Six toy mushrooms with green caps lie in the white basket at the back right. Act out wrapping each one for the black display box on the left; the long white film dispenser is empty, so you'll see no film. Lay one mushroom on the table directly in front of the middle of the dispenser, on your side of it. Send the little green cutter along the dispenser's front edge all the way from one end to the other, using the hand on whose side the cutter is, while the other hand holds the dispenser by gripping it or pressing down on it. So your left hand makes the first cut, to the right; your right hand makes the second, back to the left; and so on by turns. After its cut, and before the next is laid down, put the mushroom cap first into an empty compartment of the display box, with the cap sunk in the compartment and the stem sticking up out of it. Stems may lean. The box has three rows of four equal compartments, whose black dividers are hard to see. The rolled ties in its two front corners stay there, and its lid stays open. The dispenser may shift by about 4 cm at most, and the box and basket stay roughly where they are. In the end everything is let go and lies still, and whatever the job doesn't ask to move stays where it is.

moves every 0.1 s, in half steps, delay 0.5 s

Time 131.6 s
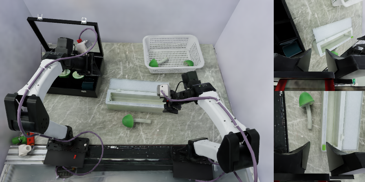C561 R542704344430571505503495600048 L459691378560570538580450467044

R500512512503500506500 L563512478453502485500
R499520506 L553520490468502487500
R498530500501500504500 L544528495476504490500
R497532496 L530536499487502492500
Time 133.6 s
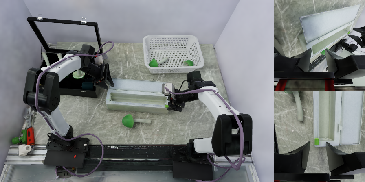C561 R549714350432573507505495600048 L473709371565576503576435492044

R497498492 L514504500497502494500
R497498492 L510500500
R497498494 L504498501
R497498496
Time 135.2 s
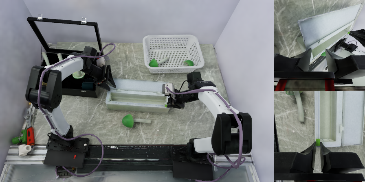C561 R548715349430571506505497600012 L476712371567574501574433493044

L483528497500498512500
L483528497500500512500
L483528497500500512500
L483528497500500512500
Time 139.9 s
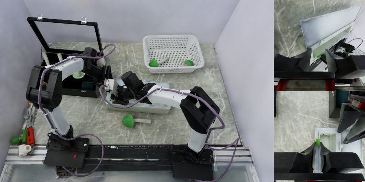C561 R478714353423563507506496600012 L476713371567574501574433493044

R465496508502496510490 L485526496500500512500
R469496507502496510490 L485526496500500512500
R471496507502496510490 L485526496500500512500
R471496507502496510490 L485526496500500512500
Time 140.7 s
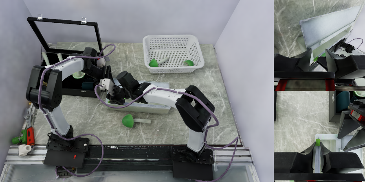C561 R474714353423563507506496600012 L476713371567574501574433493044

R495498505 L485526496500500512500
R495498505 L485526496500500512500
R494498503 L485526496500500512500
R495498505 L485526496500500512500
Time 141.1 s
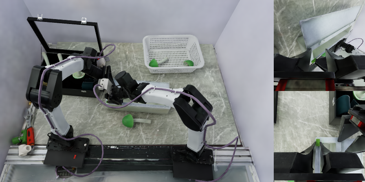C561 R471714354421561506505497600012 L476713371567574501574433493044

R495498505 L485526496500500512500
R494498503 L485526496500500512500
R494498503 L485526496500500512500
R495498505 L485526496500500512500
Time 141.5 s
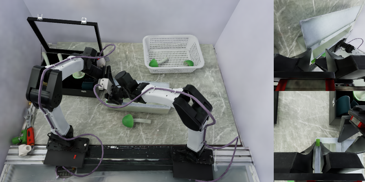C561 R471714354421561506505497600012 L476713371567574501574433493044

R495498505 L485526496500500512500
R494498503 L485526496500500512500
R497492505503500504531 L488496500500500512500
R499486504503500504531 L492468501500500512500
R501480504503500504527 L497438505500500512500
R504476501 L499438504499500508500
R512446502 L502446500
R521418503 L500464490499502504500
R529390502 L499470484497504505500
R526392500505500503500 L500470490
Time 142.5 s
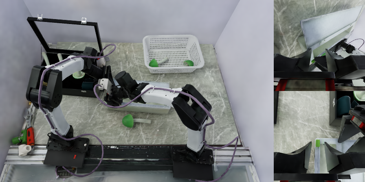C561 R470715354420560505504497600040 L475712371565576501576435493044

R551398500505500505500 L503466495
R578420496 L504466499506504501500
R602438492 L506466499506504501500
R587456486 L506466501506504501500
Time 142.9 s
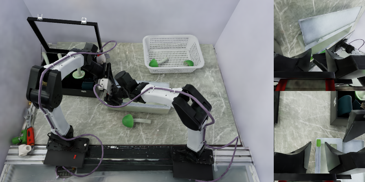C561 R471714353421561504504499600041 L475709371562578500578438494044

R590472482491506493500 L506464501506506499500
R594488479482510491500 L506462501508506501500
R588500478480510491500 L506464501508506499500
R585484499477522494500 L506466497506506501500
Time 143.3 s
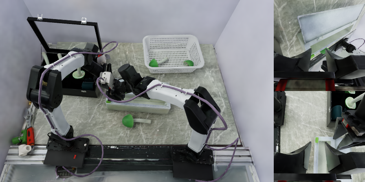C561 R475701355419558505504496600041 L475708370561579498579439494044

R572468509475530498500 L506464497506506501500
R567464524472538500500 L508462497506508501500
R563456537470544503500 L508462497508508501500
R557454542472546504500 L508464497508508501500
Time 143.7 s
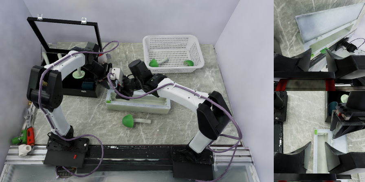C561 R485696355419558506506498600041 L476707370560580498580440492044

R553458542473548506500 L507466495507508503500
R555472540470548505500 L508464497507508503500
R559482541468550503500 L508464497509508503500
R560484545470550501500 L506466497506508501500
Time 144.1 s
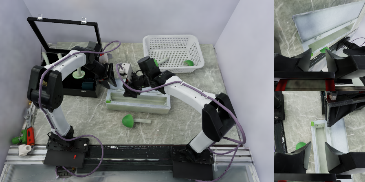C561 R495696359421560510520509598041 L477706369559581497580441489044

R558488547467552499500 L505470495507508503500
R556496548467552499500 L505468495507508503500
R558500546465552497500 L507468495507508503500
R559500543465552497500 L507470493507510503500
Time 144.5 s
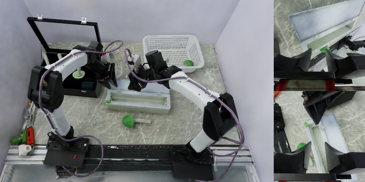C561 R501693366422559519538522590041 L478705369557582496581443486044

R560498545465552497500 L507470493507512505500
R560496545465552499500 L509472491507514509500
R559498543465552499500 L512472488510518511500
R561500541465552497500 L516478483510522515500
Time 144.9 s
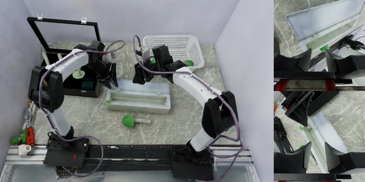C561 R507691373425561527556534576041 L479704368556583496581444483044

R559498539465552497500 L515484481511526517500
R561498539465552497500 L519486477511530520500
R561498539465552497500 L520488475514532524500
R563500537463552498500 L524486470514536526500
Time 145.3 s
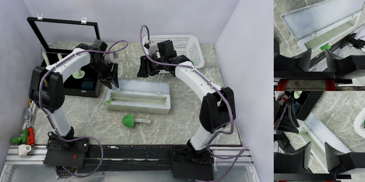C561 R514692381431564534570545556041 L480703367553585495582447477044

R563500537463552498500 L525486468517540528500
R562500535463552498500 L525486468517540528500
R564500532463554498500 L525486466517540528500
R564502530463554498500 L523486466515540528500
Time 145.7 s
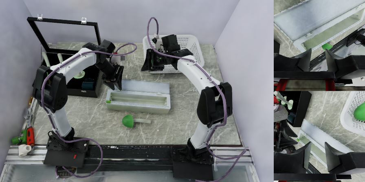C561 R520692389438568538578552533041 L484703364545589492582455464044

R563502528463554498500 L521484468517540530500
R563506528463552496500 L521484468517540530500
R563508526461552496500 L519484467517540530500
R565510524461552496500 L517484465515540530500
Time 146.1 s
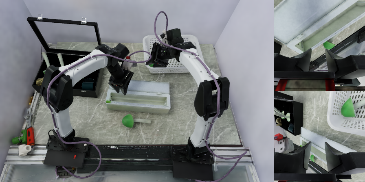C561 R526692397445573541582557508041 L490704359532594491577468444044

R566512522459552496500 L515484465515540530500
R566516520461554496500 L515484467517540530500
R564518520461554496500 L515484467517542530500
R563528525463552498500 L515484467517542530500
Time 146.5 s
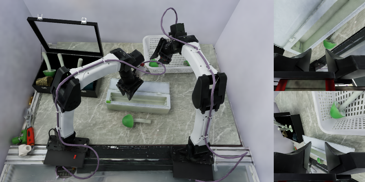C561 R532693405453578541580558482041 L497705354518598493566482427044

R562534531465550497500 L513486470517540530500
R558550533473546498500 L512488472517538530500
R554560532477540498500 L508488472517538530500
R543548515481530497500 L499484482514528524500
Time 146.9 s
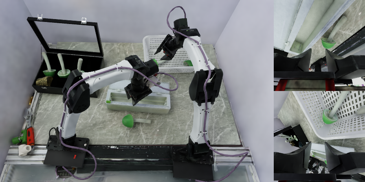C561 R538695413460583540572555457041 L503706348505600497550495413044

R532550509485522494500 L499484482514528524500
R528554498487516494500 L501484484514528522500
R525546492489512492500 L502482486513526520500
R525534490491510493500 L505492481512526522500
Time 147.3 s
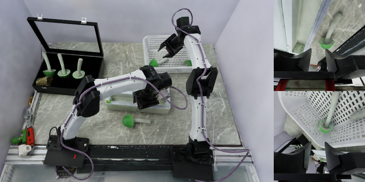C561 R543702422466586538560551438041 L509707342493600505530507405044

R523514492495508493500 L505496479510526523500
R523504492495508493500 L504494487509522519500
R522502488495508493500 L497500492507516517500
R524502486493508493500 L490496500504508515500
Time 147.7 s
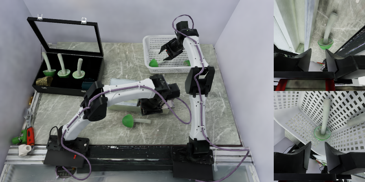C561 R545711425468588534555547430041 L512709338485598512515514402044

R524502486493506493500 L492494501504506512500
R520498487495506493500 L492494501504504510500
R516496487495504495500 L490492502504504510500
R510494486495502497500 L492490499503504508500
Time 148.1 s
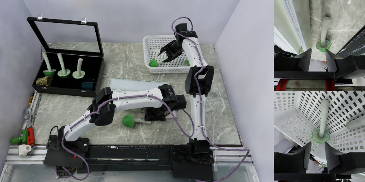C561 R545714425468589534554546430041 L516713334479596517501518402044

R502486489 L494492499504504510500
R499484496 L496492499503504508500
R498482498 L494488501503504508500
R498482500 L490482502503502506500
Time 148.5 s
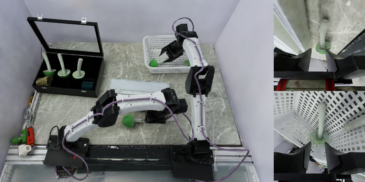C561 R547716425471590533553544428041 L516716334476595518498518402044

R498482502 L490476504
R499482504 L490474504
R498486502 L490474504
R498494502 L490474504
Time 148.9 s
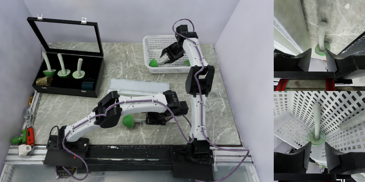C561 R548717423473591531553541426041 L517719333474595519496518402044

L492476503
L492482501
L494488499
L494494499
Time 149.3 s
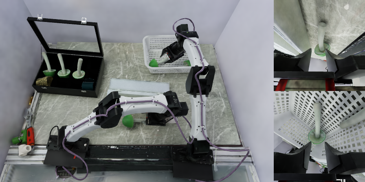C561 R548715423472591532553542426041 L517719333473594519496518402044

L498496498
hold
hold
hold
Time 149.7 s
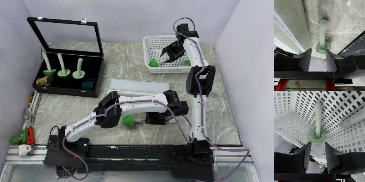C561 R548714423472591532553542427041 L516716334472594520495519402044

R495524517502504502500 L510526500499500494500
R493540530504508501500 L519546503501502492500
R490554538504510501500 L525562502500502490500
R491556530502508500500 L527550504502502488500
R489570522496504501500 L523546502500500490500
R488582514492502499500 L514546502501500494500
R487590508490500500500 L508546501
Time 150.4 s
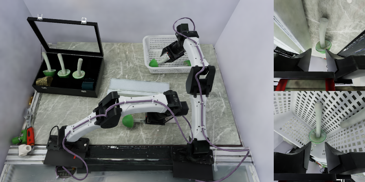C561 R548714424472590533553543427041 L515717333471594520495519402044

R487582506490500500500 L506544501
R485570506494498499500 L504538501500500498500
R485566504494498499500 L504534501
R483568505492498499500 L502534500498500500500
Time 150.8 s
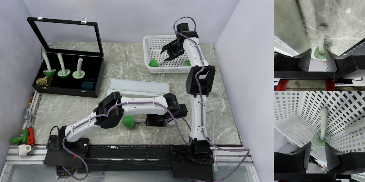C561 R548715428473588538550547427041 L517723334473594520495520402044

R482572501489498498500 L498534500
R484574501489498498500 L500534500498500502500
R486562500492498499500 L498534500
R486544504 L500530500
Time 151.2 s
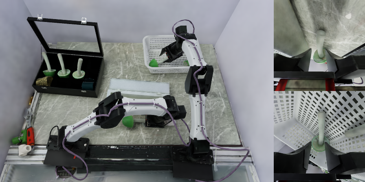C561 R548720429473589537550546426041 L517727333473594520495520402044

R488536504 L500528500
R488536504 L500528500
R488536504 L500528500
R488536504 L500528500
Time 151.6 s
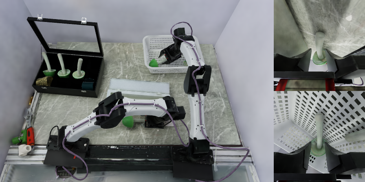C561 R547725429473590535550544426041 L516728333473594520495520402044

R490532504 L498526500
R492524501 L498518500
R496508503 L500506500
R499494504
R501490506
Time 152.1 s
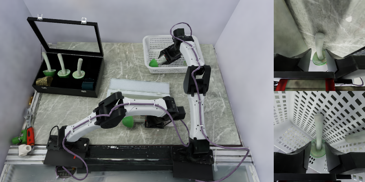C561 R546726429473590534550544425041 L516729333473594520495520402044

R500494502
R502496500
hold
hold
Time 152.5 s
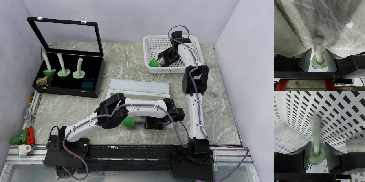C561 R545731429473591532551542425041 L516732333471594520494519402044

hold
hold
hold
hold
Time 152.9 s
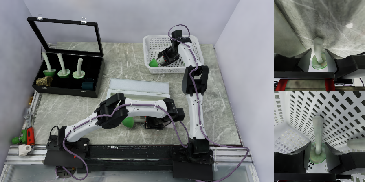C561 R545730430473590533551543425041 L516732333472594520494519402044

hold
R502500498500500500465 L500498500500500500463
R502500498500500500465 L500498500500500500463
R502500498498500500477 L502496500500500500474
L500496500500500500495
L500498500500500500495
L500498500500500500495
R501486494 L492468499501500504490
R500470490 L484440499499500508490
